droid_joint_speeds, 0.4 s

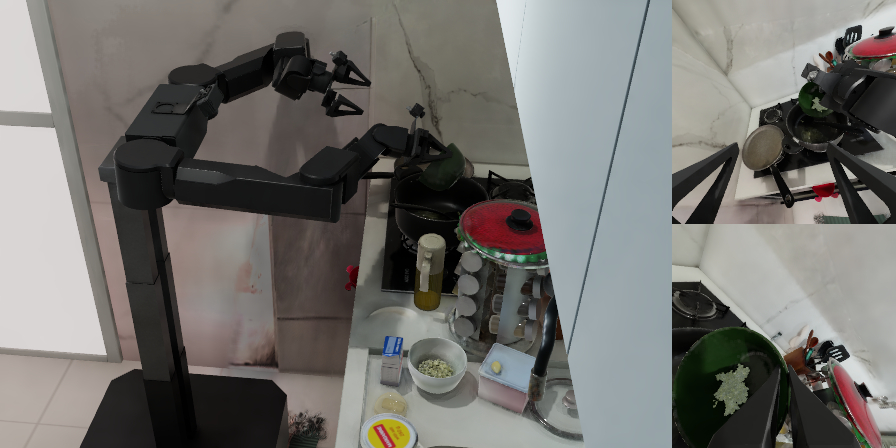R joints -87 1 97 -74 -34 -42 57, 635 92 295, 96 10 -25, 24 -68 69, 9. L joints 87 -56 -80 139 34 62 -81, 423 221 374, 94 0 -35, -12 -94 -31, 99. Camera 538 -1553 1206, -8 82 -56, 99 10 0

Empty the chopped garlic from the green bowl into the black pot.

[0.00, -0.19, 0.23, 0.35, 0.22, 0.17, -0.30, 1.00, 0.00, 0.00, 0.00, 0.00, 0.00, 0.00, 0.00, 0.01]
